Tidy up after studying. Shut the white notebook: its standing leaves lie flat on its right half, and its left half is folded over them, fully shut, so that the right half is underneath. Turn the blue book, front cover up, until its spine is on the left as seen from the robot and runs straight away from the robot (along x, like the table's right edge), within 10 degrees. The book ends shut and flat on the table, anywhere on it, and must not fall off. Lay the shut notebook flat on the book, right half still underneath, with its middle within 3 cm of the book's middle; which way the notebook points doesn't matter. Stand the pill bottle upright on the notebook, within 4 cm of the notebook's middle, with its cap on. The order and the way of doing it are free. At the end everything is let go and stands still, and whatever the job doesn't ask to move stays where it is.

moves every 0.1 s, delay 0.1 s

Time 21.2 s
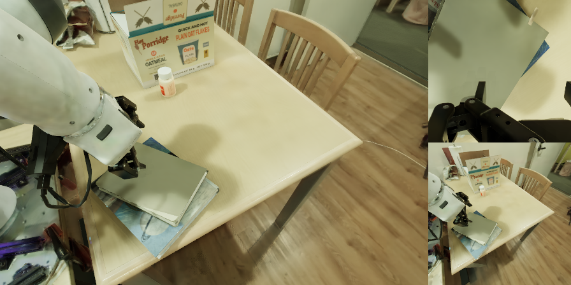C551 R460600327512592537485464592089e374460284

R501492549498473493500
R502495549498473493500
R503498548498474493500
R504502548497474494500
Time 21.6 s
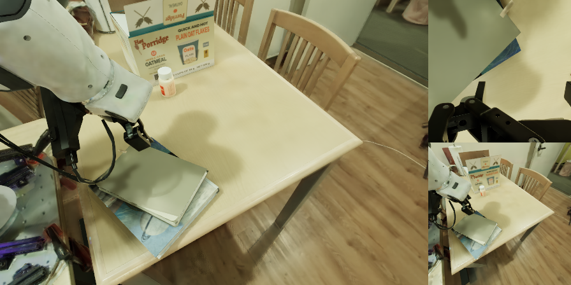C551 R459598341509591540458468585089e376460285

R505504547497474494500e522499538
R506506547497474494500
R506507547497474494500
R505508548497474493500
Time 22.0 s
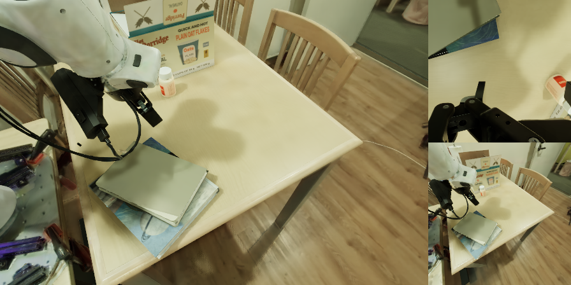C551 R459597354506591540435473571089e380460292

R505509549497474493500
R505509550497474493500
R505509550496474493500
R505509550496474493500
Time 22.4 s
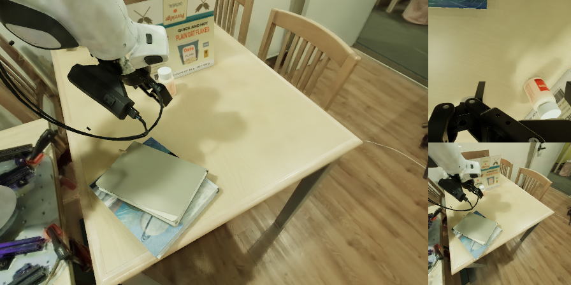C551 R459598367503592540417480552089e384460302

R505509550497474493500
R505509550497474493500
R506509550497474493500
R505507537498482495500
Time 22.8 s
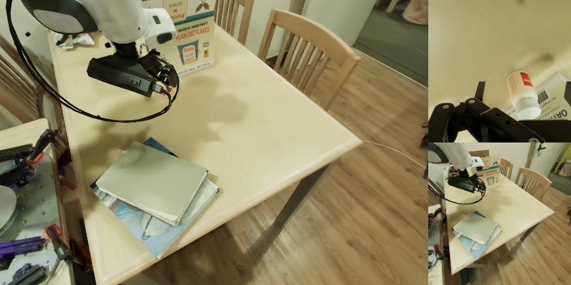C551 R459599381500592538405488529089e386462312

R505506535498483496500
R504505532498484496500
R503504532498484496500
R503504525498488497500
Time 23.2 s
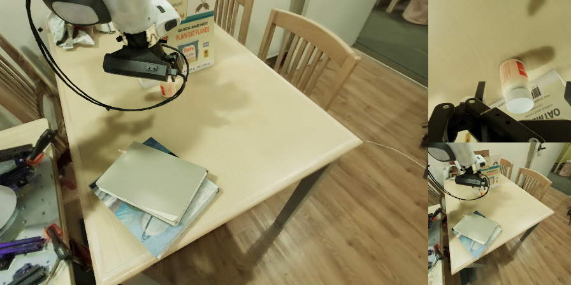C551 R460600390499593537401494512089e388464319

R502504522498490498500
R502503519498490498500
R501502518498490498500
R501502517498491498500
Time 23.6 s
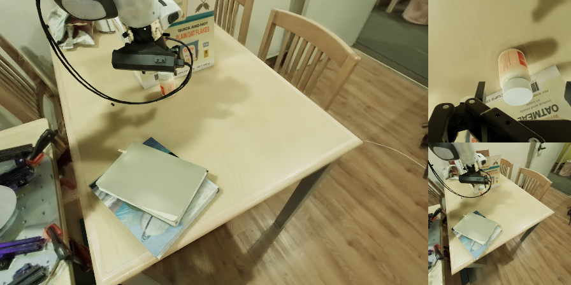C551 R460601395498593537400497502089e388465323

R501502516497492498500
R501503515497492498500
R501503514497492499500
R500503513497493499500
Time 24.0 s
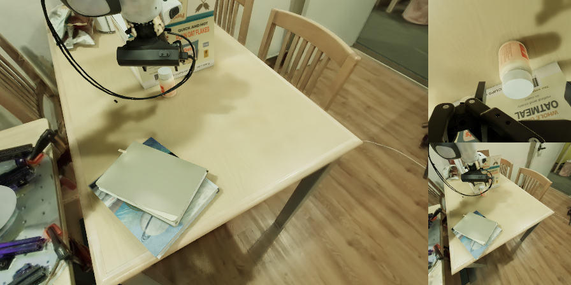C551 R461600399498593536400499496089e388466325

R501503509497494499500
R500503507497496499500
R500503505498497500500
R500503504498497500500
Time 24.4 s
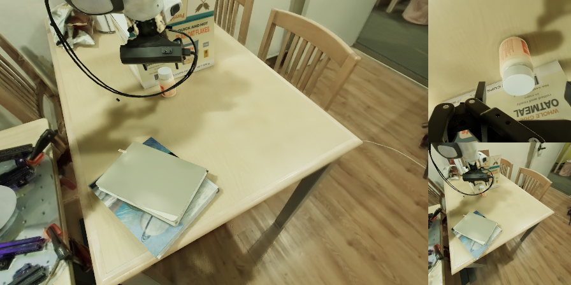C551 R461600401497593536400500492089e389467326

R500502504498498500500
R500502504
R500502503
R500502502
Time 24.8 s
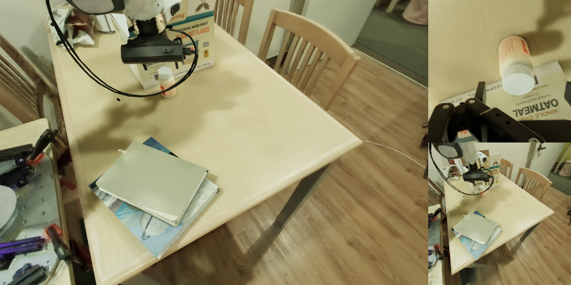C551 R460601401497594535400500491089e389467327

hold
hold
hold
hold
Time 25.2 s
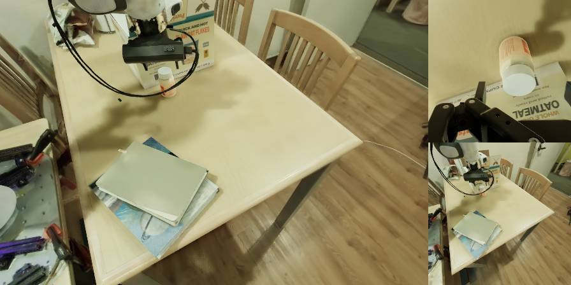C551 R461601402497594534401500490089e389467328

hold
hold
hold
R499509503500500500487
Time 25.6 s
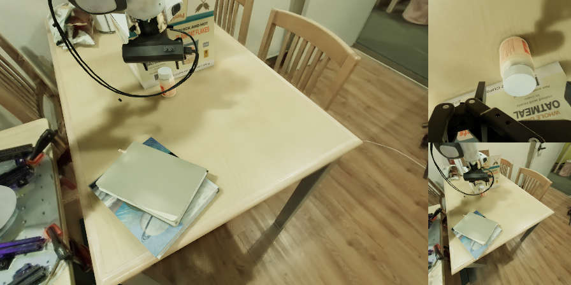C551 R461601402497594534400500491089e389468328

R499519507500500500487
R500527509500500500490
R501530512
R504528511
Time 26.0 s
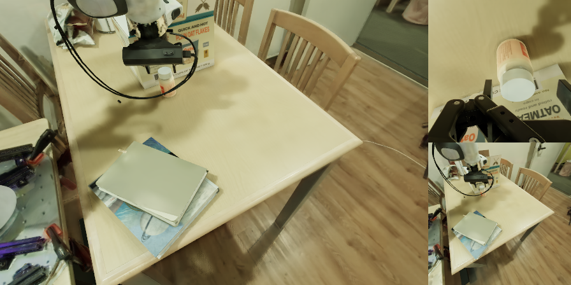C551 R459605403496594533400498491075e389469331

R506520508
R508516507
R508513506503500498500
R507512506503500498500
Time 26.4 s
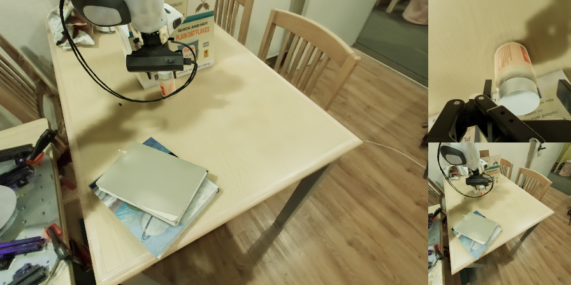C551 R459611405495595532400498491075e390472336

R507512505503500498500
R507512504502500498500
R506512504502500498500
R506511504502500498500
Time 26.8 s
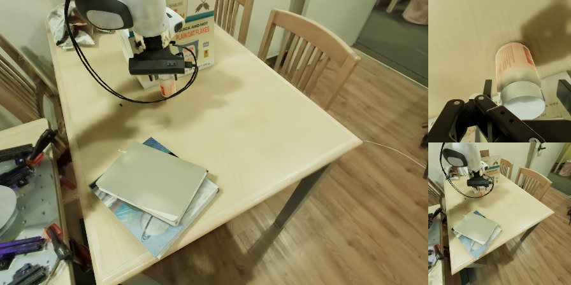C551 R459613406495595532400497491075e391474339

R506509503502500498500
R506506503502500497500
R506504502502500497500
R506503502503500498500
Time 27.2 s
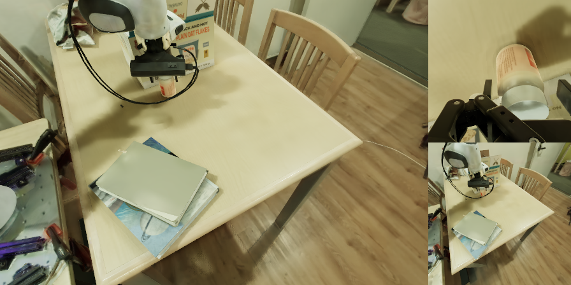C551 R459615407495595532400498491075e392475340

R505503501503500498500
R505503501503500498500
R505503500
R503502500
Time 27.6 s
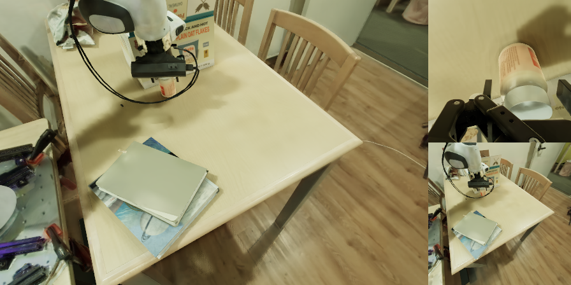C551 R460616407496594533400499491075e393475340

hold
hold
hold
hold
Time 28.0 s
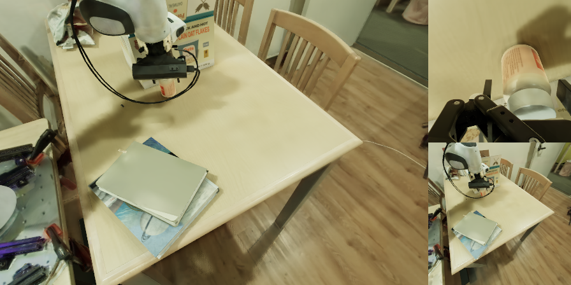C551 R461616407496594534400500491075e393476340

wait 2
R499499499499500500460
R499499500499500500460
R499499500499500500460
R499500500499500500460
